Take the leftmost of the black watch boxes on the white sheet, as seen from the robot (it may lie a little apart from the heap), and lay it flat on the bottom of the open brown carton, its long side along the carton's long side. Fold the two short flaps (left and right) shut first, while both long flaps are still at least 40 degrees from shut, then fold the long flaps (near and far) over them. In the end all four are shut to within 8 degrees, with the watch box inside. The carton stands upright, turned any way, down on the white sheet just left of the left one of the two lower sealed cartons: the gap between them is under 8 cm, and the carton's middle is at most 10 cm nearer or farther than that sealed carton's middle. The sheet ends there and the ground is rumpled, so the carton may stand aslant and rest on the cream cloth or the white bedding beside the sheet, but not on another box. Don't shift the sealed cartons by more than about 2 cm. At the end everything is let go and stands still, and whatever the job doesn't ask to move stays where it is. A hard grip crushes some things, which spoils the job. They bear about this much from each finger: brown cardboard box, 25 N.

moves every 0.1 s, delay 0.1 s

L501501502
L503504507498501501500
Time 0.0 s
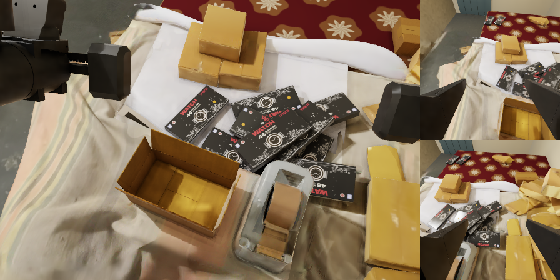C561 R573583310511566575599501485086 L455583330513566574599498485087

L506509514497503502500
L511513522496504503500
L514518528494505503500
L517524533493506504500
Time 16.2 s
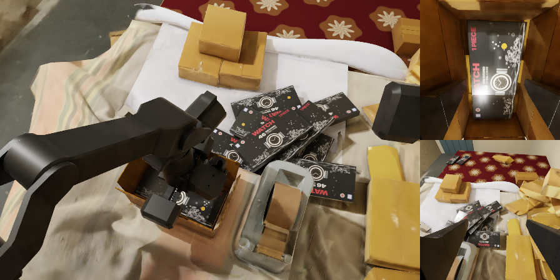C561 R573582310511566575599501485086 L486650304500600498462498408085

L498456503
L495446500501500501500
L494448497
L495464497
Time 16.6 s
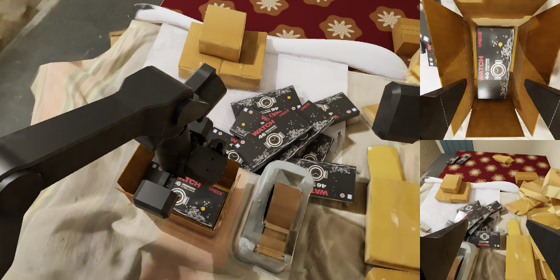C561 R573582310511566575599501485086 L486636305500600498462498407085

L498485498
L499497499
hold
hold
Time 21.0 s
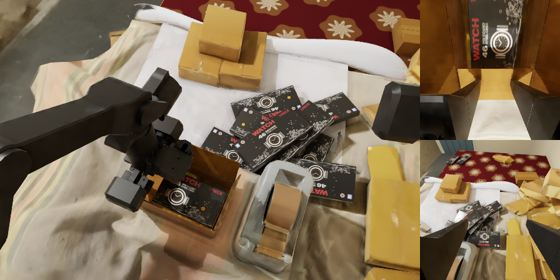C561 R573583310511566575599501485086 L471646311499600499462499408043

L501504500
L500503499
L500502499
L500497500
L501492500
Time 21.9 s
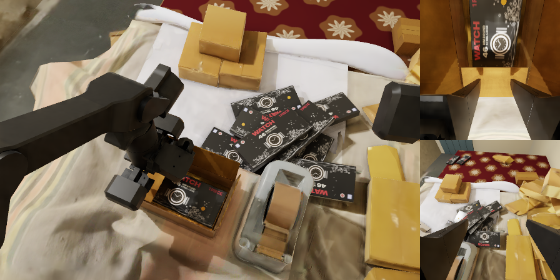C561 R573583310511566575599501485086 L471643310499600499462499408043

hold
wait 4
L506498499
L522492498
L543485494
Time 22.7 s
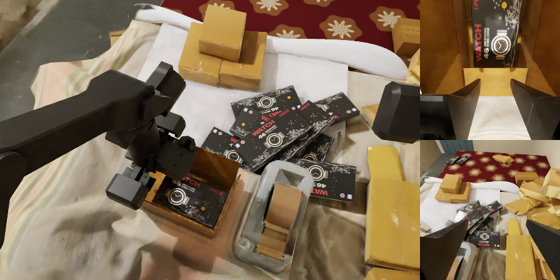C561 R573583310511566575599501485086 L474642310499600499462499408044

L560480486500500499500
L569476477
L569476468
L562478463499500499500
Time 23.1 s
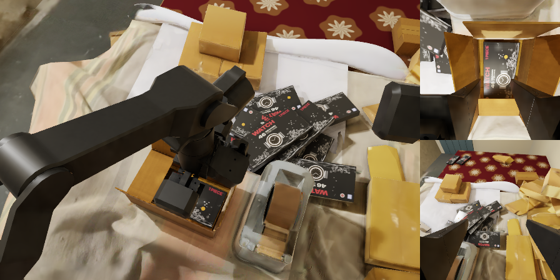C561 R573583310511566575599501485086 L497634304499600500462499408044

L547482466
L528489478
L512495490
L502500498
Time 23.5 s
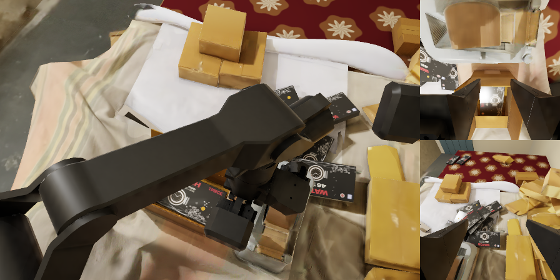C561 R573583310511566575599501485086 L514628292499600500462499407044

hold
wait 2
L499506501
L498511502
L498514503
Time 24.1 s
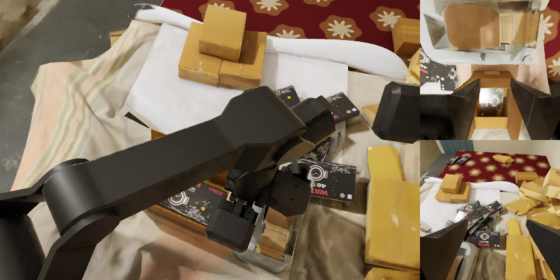C561 R573583310511566575599501485086 L514629292499600499462499407044

L498514503
L495513504
L492512505
L490508505
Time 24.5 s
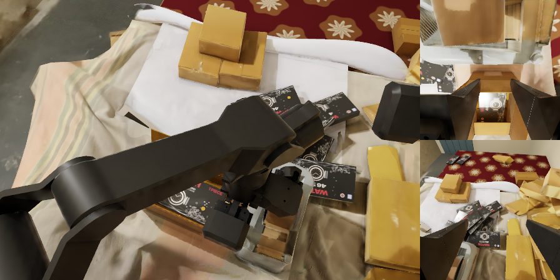C561 R573583310511566575599501485086 L512635294499600499462499407044

L489505506
L487505505
L486507505
L487508505
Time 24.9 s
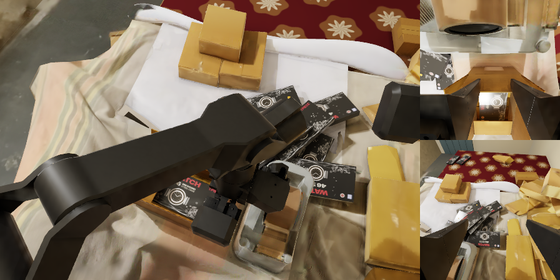C561 R573583310511566575599501485086 L508636295501600500462500408044

L486509505
L488507505
L490508505
L492511504
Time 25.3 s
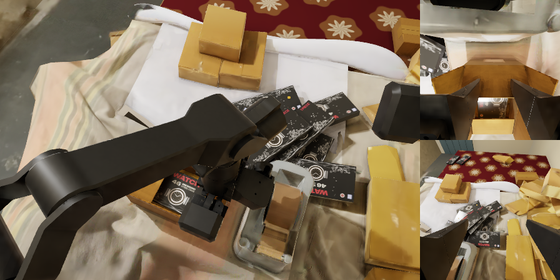C561 R573583310511566575599501485086 L503639298499600499462499407044

L494512504
L494513504
L494513503
L494513502
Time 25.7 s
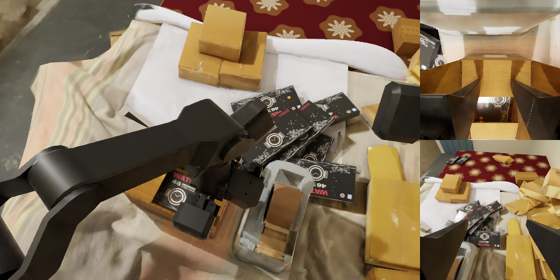C561 R573583310511566575599501485086 L500644299500600499462499407044

L495513502
L497508501
L498503500
L499497500
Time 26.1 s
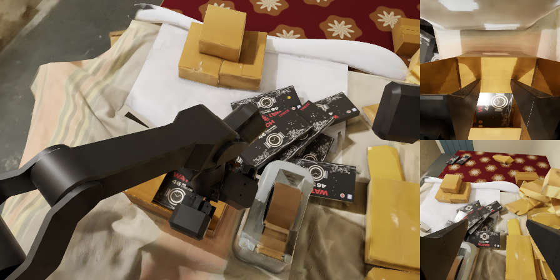C561 R573583310511566575599501485086 L499647299501600499462500407043

L499491500
L499487500
L500490501
L500490501
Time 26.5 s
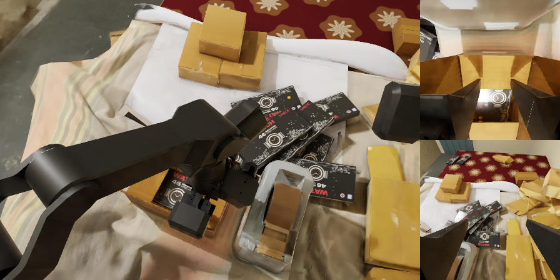C561 R573583310511566575599501485086 L498644299500600499462499407043

L501487501
L500485501
L500490500
L500490500
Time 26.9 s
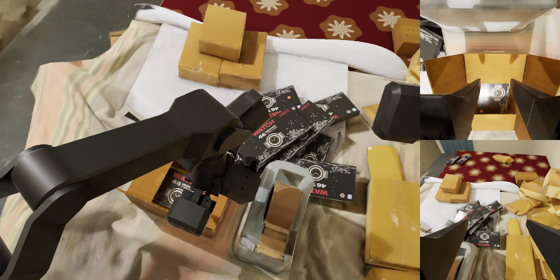C561 R573583310511566575599501485086 L498639299500600499462499407043

L500488501
L500485501
L500490500
L500490500
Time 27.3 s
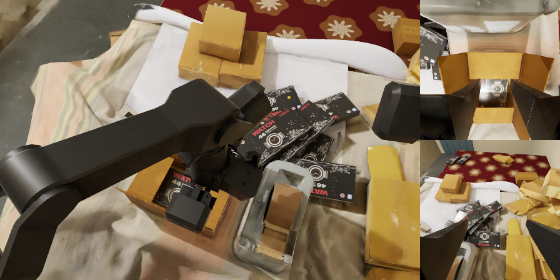C561 R573583310511566575599501485086 L499635300500600499462499407043

L500488501
L500485501
L500490500
L500496501
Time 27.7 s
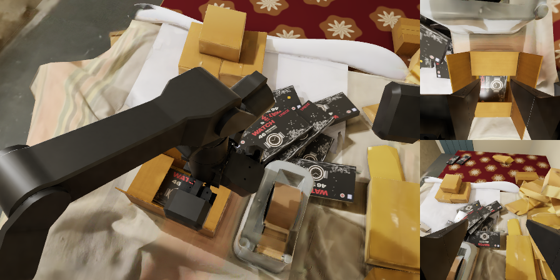C561 R573583310511566575599501485086 L499630300500600499462499407043

hold
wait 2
L502499504
L504497515499500498500
L508495530497500496500
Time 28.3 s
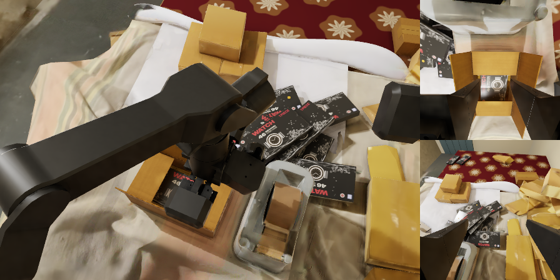C561 R573583310511566575599501485086 L499629300500600499462499407043

L508495543496500494500
L505496551495501492500
L500498555496501490500
L495501554497501490500
